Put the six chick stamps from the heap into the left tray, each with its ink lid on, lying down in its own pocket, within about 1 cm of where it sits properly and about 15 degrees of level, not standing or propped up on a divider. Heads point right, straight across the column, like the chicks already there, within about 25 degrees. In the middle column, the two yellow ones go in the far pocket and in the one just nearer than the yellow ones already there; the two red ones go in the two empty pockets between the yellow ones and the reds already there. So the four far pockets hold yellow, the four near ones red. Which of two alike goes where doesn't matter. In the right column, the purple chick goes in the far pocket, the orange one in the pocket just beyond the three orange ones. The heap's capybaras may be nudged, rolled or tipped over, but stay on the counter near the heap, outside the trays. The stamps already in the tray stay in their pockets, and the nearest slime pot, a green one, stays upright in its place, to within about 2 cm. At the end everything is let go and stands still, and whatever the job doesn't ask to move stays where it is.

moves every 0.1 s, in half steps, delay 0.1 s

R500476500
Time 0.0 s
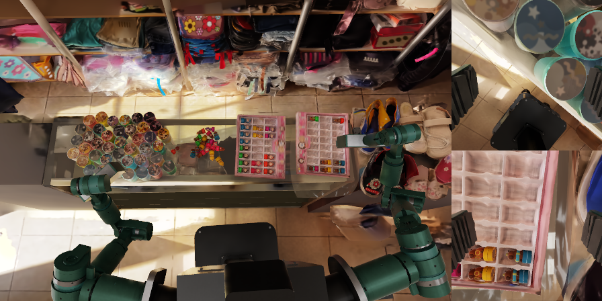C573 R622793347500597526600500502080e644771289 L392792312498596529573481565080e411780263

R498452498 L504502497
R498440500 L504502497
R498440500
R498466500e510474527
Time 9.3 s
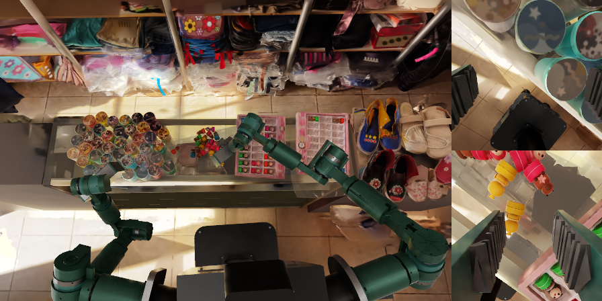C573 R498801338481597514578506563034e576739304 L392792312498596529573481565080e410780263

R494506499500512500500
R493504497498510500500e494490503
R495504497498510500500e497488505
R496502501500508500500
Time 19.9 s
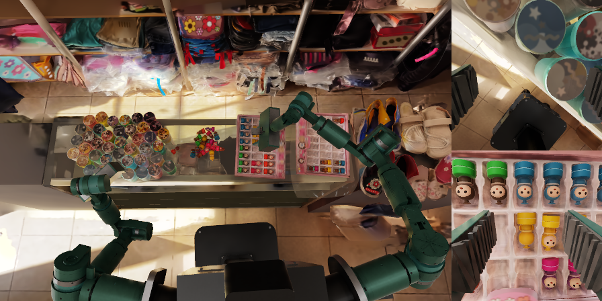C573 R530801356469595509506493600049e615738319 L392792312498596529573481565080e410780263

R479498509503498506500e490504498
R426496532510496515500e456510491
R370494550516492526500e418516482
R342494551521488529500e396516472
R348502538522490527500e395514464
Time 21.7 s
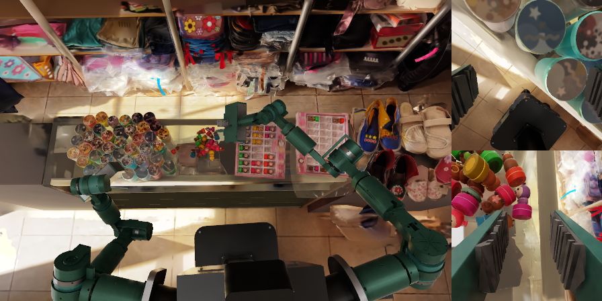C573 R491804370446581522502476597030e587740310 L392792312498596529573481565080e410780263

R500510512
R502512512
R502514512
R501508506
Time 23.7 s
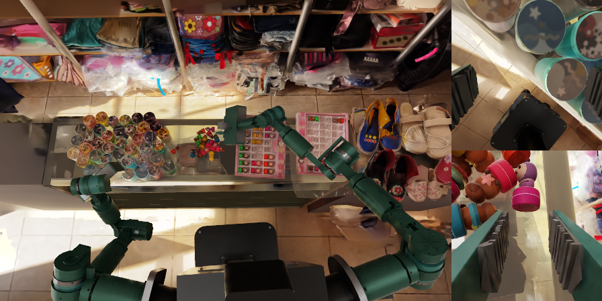C573 R491813371446581522504477597029e584740309 L392792312498596529573481565080e410780263

R490500500
R492500499
R490498500
R492500499
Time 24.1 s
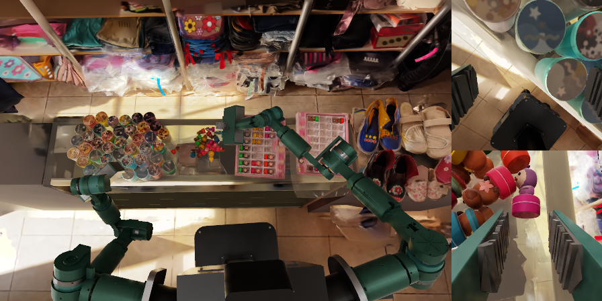C573 R489813371446582522504477597029e581738308 L392792312498596529573481565080e410780263

R494500501
R494500501
R494498499
R494498499
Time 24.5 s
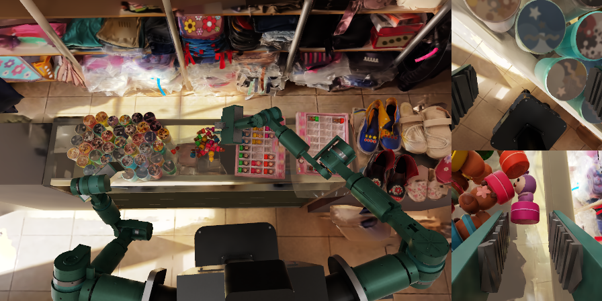C573 R488813371446581522504477597029e579736308 L392792312498596529573481565080e410780263

R494500501
R494500501
R494500499
R496500499
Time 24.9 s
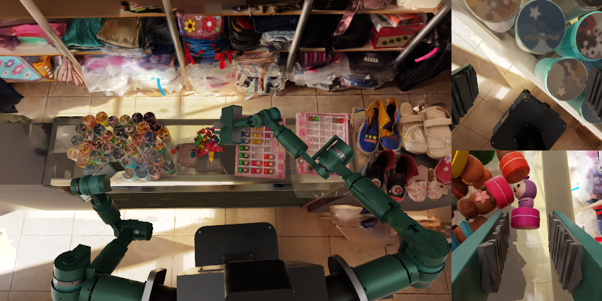C573 R487813371446582522504477597029e577734308 L392792312498596529573481565080e410780263

R496500499
R494500501
R494498501
R496498499
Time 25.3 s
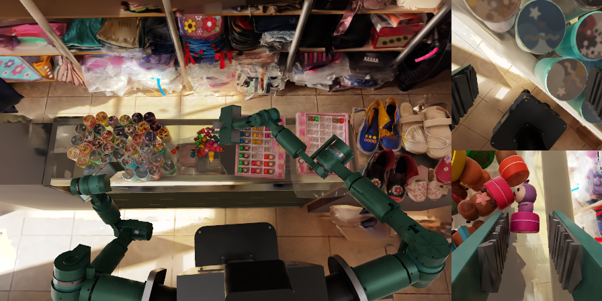C573 R486813371446582522504477597029e575732308 L392792312498596529573481565080e410780263

hold
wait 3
R496500501
R494502501
R494500499500500500489
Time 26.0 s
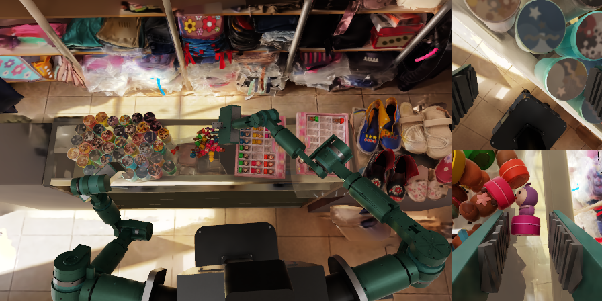C573 R486813371446581522504477597029e574731308 L392792312498596529573481565080e410780263

R498500498500500500489
R501506492498500498494
hold
hold
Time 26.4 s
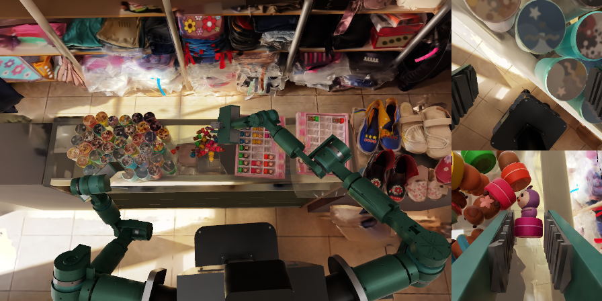C573 R485813371446581522505477597022e573729307 L392792312498596529573481565080e410780263

hold
R499490496500500500506
R499478494
R507456491
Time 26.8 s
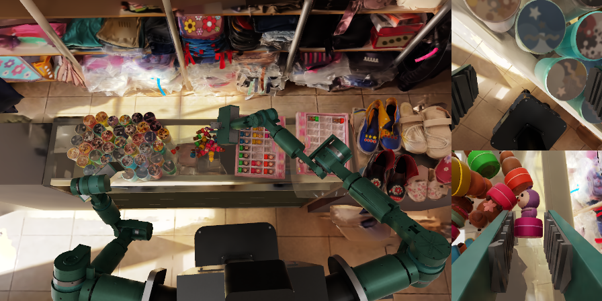C573 R484811370446581522505477597022e575731308 L392792312498596529573481565080e410780263

R513436490
R536442498507482495500
R554456506511468490500
R537478506480520503500
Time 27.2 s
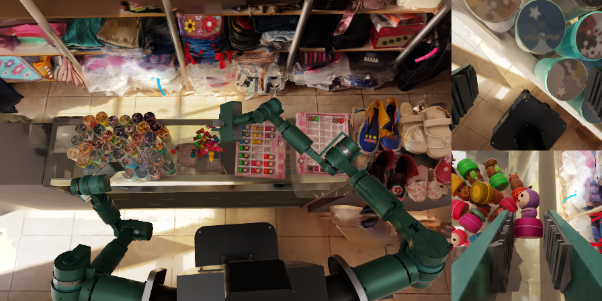C573 R489800369446582519495475597022e584736311 L392792312498596529573481565080e410780263

R510492502450574516500
R500500500444588519500
R498500500444588519500
R500500500444586519500
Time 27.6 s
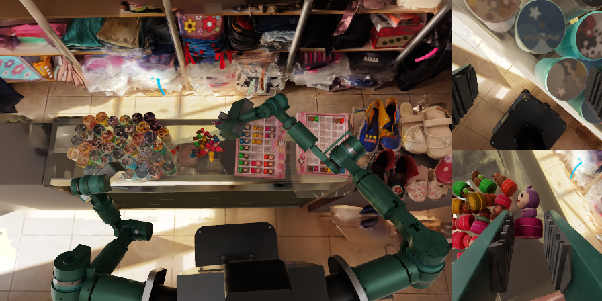C573 R492798370447583518545509589022e587736312 L392792312498596529573481565080e410780263

R500500500444588519500
R500500500442588519500
R500500498442586519500
R500500500444588519500
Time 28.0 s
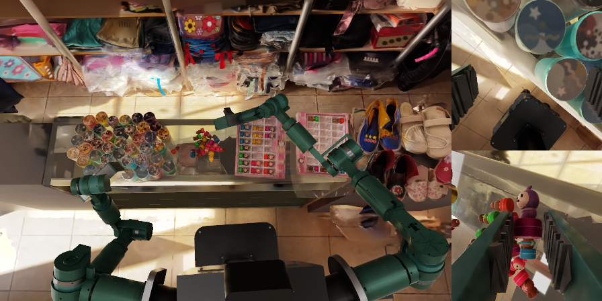C573 R492798370446583518583547530022e585738311 L392792312498596529573481565080e410780263

R500500500444588519500
R498500500444586519500
R498500500444586519500
R500500498444586519500
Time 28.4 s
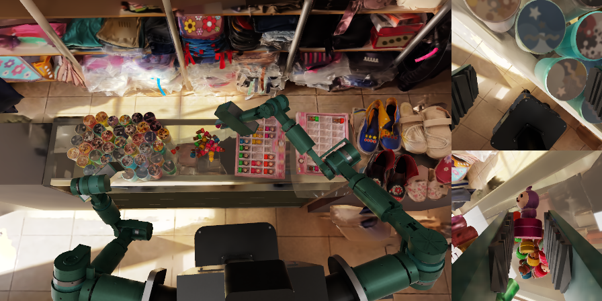C573 R492798370446582518569555452022e584741308 L392792312498596529573481565080e410780263

R500500498442588519500
R500500498467550511500
R500500500494510501500
hold
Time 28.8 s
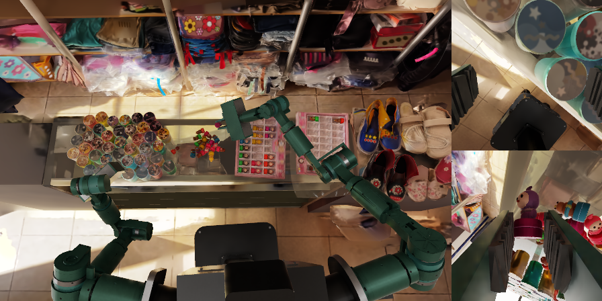C573 R492798370446582518531539413022e582742306 L392792312498596529573481565080e410780263

hold
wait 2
R508502501498502498500e505498503
R535508505495508491500e514492512
R571514511491516479500e524484523
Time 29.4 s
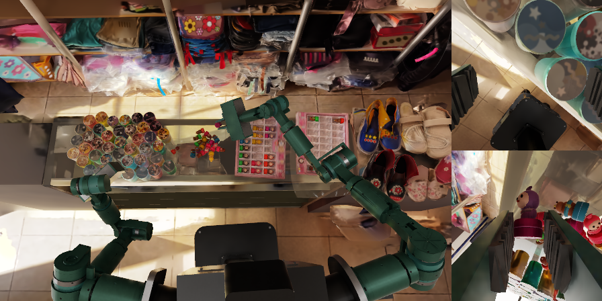C573 R494798370448583518531538413022e582742307 L392792312498596529573481565080e410780263

R606518520489526469500e535476531
R632514526490534463500e542472534
R648510530492538461500e546468535
R653502531494542462500e548468533
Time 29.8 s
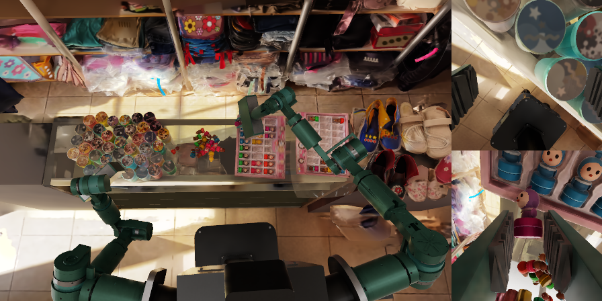C573 R517802373472594518518524405022e590737313 L392792312498596529573481565080e410780263

R644494530499542466500e543470528
R617490524502532473500e536476521
R573492515502520484500e522484513
R529498506501508494500e507492505
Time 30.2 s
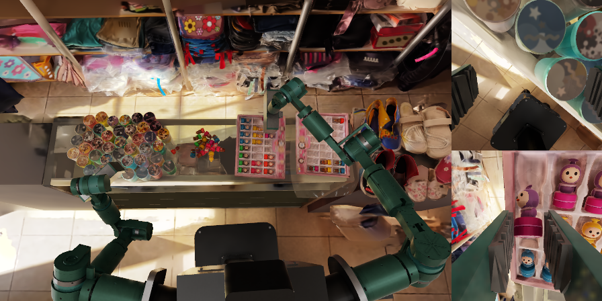C573 R544801379499598521497521402022e598732318 L392792312498596529573481565080e410780263

R504500501
hold
hold
hold
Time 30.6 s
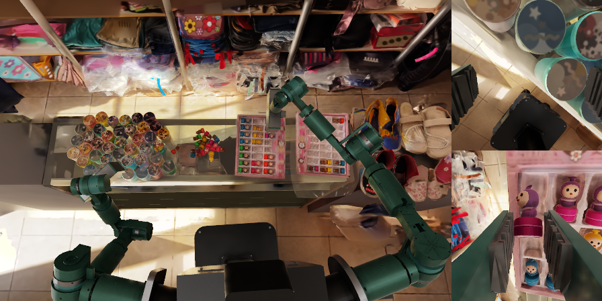C573 R545801379500598521495521402022e598732319 L392792312498596529573481565080e410780263

R502516502500508500500e493502497
R504548499500524500500e482512491
R503554495500526500500e480516487
R499530496500510500500e489510492
R500506500
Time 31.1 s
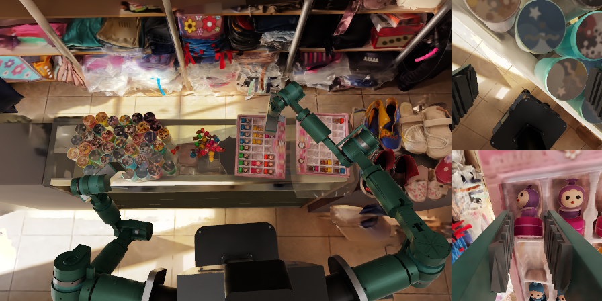C573 R547809379504598521482521404022e597733317 L392792312498596529573481565080e410780263

hold
hold
hold
hold
R500500500500500500514
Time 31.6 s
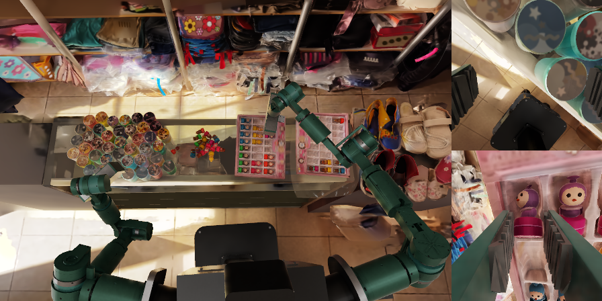C573 R546809379503598521482521404022e596734317 L392792312498596529573481565080e410780263

R500500500500500500508
hold
hold
hold
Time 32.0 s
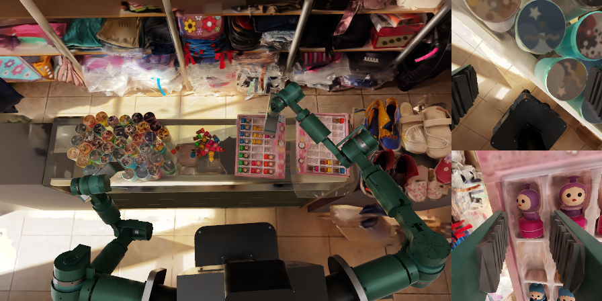C573 R546809379503598521482521404030e596734317 L392792312498596529573481565080e410780263

hold
hold
R500490500
R500478500
R498460498500500500520
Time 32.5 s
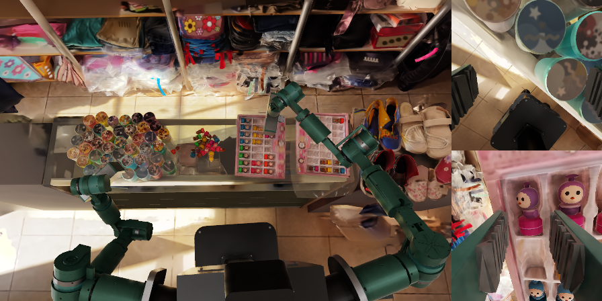C573 R546808379503598521482521404030e596733317 L392792312498596529573481565080e410780263

R495446497500500500520
R476446486501486496512
R460452476505470491500
R473474484502432486500
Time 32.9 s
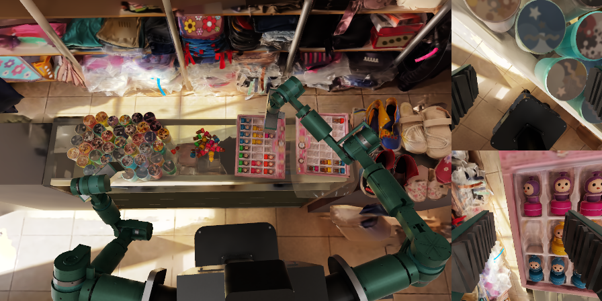C573 R543798377504597522490522403050e596730319 L392792312498596529573481565080e410780263

R493494495497404478500
R502500502496398474500
R500498502498396476500
R500498500500444486500
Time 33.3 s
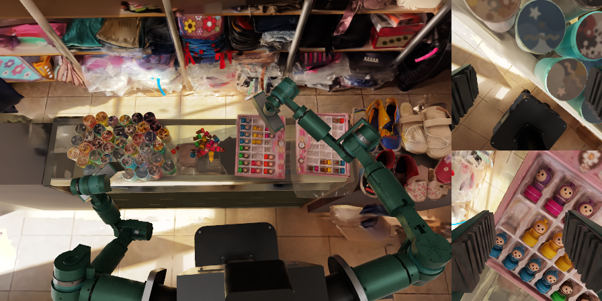C573 R540795375503597523559517421050e596727319 L392792312498596529573481565080e410780263

R502500500499490496500
hold
hold
hold
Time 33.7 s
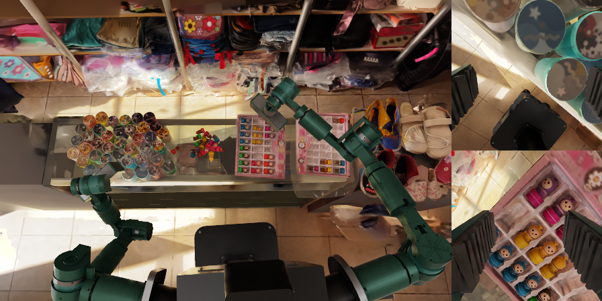C573 R541795375504597524570514430050e595726319 L392792312498596529573481565080e410780263

hold
R467510485502486500500e485506492
R386530443506454499500e443520472
R300544385512422500500e400532445
R257538339514406502500e381534425
R275522328515412506500e391524422
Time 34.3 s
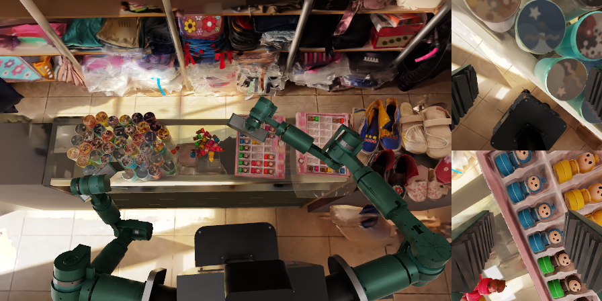C573 R512801359493595529592517465050e584730313 L392792312498596529573481565080e410780263

R351506373511442506500e433514444
R441502446504478501500e472506474
R489500492
hold
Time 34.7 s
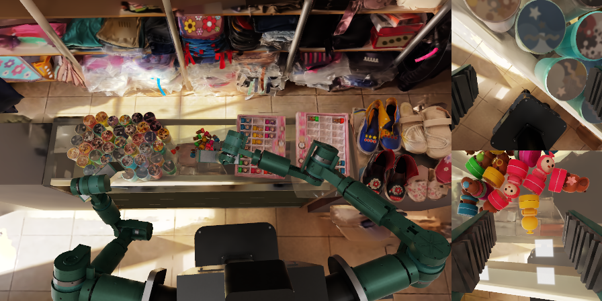C573 R486803338480593531598521500050e570733302 L392792312498596529573481565080e410780263

hold
hold
hold
R498508500500496498479
R496516499501492496479
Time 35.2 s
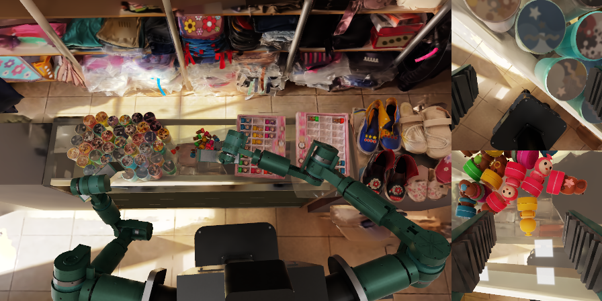C573 R486804339481593531598520500046e569733302 L392792312498596529573481565080e410780263

R496514499501494494487
R496514501
R494516501
R498514500
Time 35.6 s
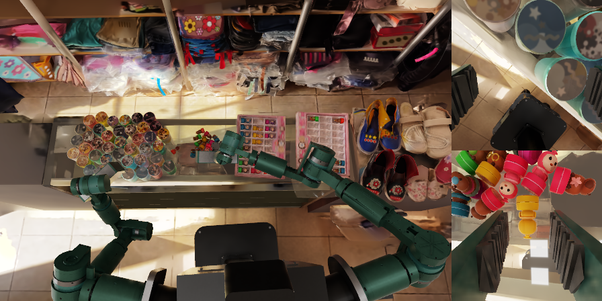C573 R485807339482594531598517503030e567732300 L392792312498596529573481565080e410780263

R498514498
R496516499
R496518499
R498516500
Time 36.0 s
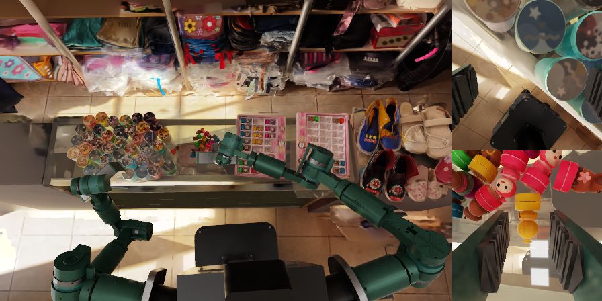C573 R485810339482594531598517503029e566732299 L392792312498596529573481565080e410780263

R498514500
R498512498
R498512498
R498510500
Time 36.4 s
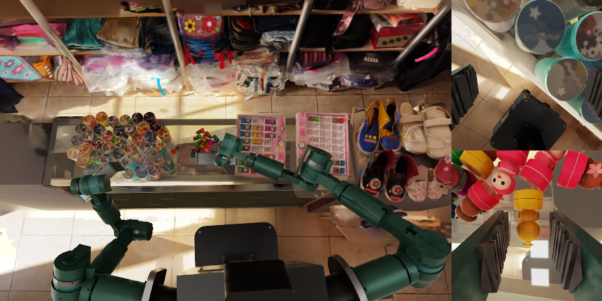C573 R484813339482594531598517503029e565733298 L392792312498596529573481565080e410780263

R498508500
R498504500
R500502502
R501500506
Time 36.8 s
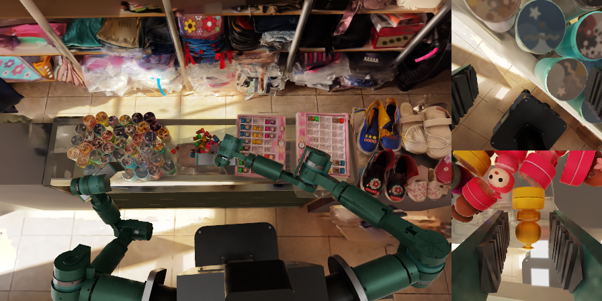C573 R484814339482594530598517503029e564733297 L392792312498596529573481565080e410780263

R499500506
R499500506
R499500506
R501500506
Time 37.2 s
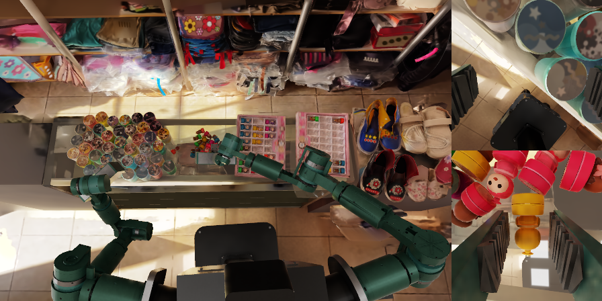C573 R484814340482594530598517503029e564732297 L392792312498596529573481565080e410780263

R501500504
R499500504
R499500504
R499500504
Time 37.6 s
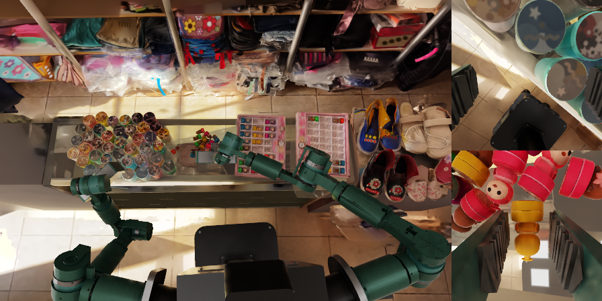C573 R484815341483594530598517503029e563731297 L392792312498596529573481565080e410780263

R501500504
R501500506
R499500506
R499500504
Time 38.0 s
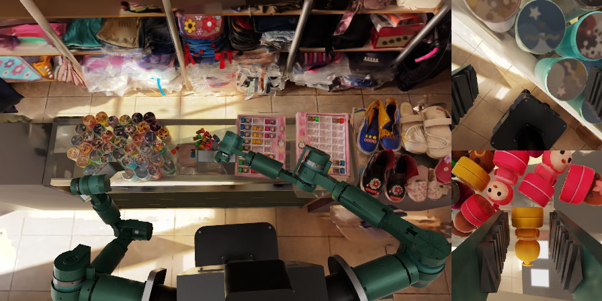C573 R484815342482594530598517503029e563731297 L392792312498596529573481565080e410780263

R499498504
R500500502
hold
hold
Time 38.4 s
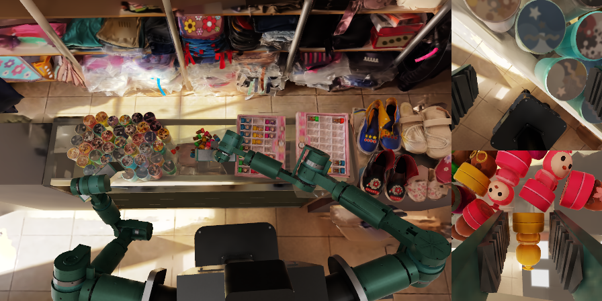C573 R484814343482594530598517503029e562730297 L392792312498596529573481565080e410780263

hold
R500500500500500500488
R500500500500500502488
R500500500500500500495
hold
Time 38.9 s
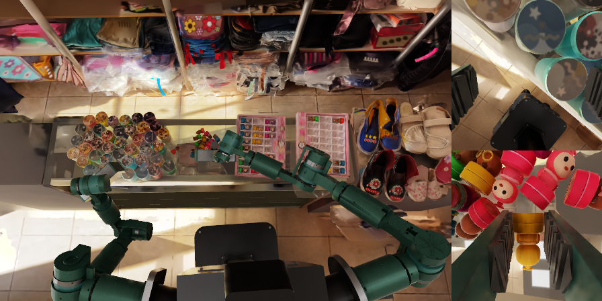C573 R483814343482593531598518504022e562730297 L392792312498596529573481565080e410780263

hold
hold
R502490500500500502506
R504478499
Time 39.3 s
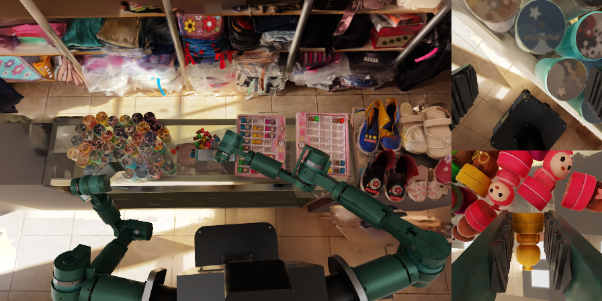C573 R483814342482593531598518504022e563730298 L392792312498596529573481565080e410780263

R513450506
R519422507
R532430521504484497500
R542450534506468497500
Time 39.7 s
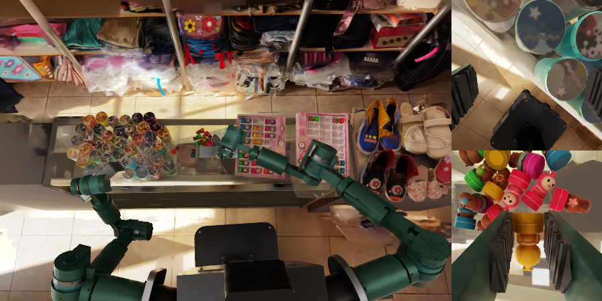C573 R486802343480593530598519507022e569730303 L392792312498596529573481565080e410780263

R549458539506464497500
R546456537508464497500
R528474522516438483500
R509494509522410472500
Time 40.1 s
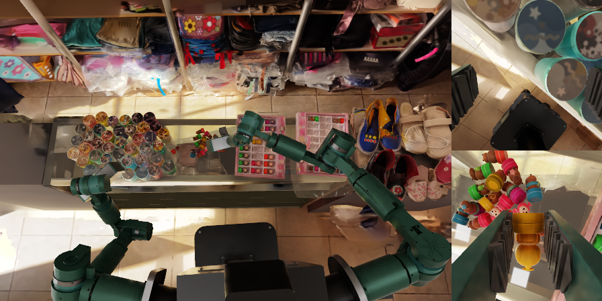C573 R495793350475592529592512538022e581729312 L392792312498596529573481565080e410780263

R500498502525402468500
R500498502526402470500
R498498500526402470500
R500498502526404470500
